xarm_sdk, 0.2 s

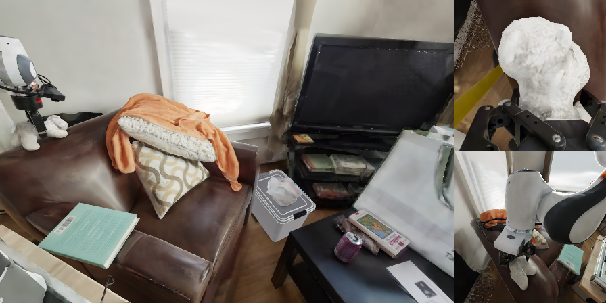R 382 531 380, -2 12 -99, -29 -95 -11, 89. Camera 36 -416 752, 80 30 -52, 38 -92 5
arm.set_servo_cartesian([382.4, 531.2, 380.4, -173.9, 2.9, -16.9])
arm.set_gripper_position(850)

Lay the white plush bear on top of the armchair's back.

arm.set_servo_cartesian([381.1, 530.3, 385.0, -174.1, 3.1, -16.7])
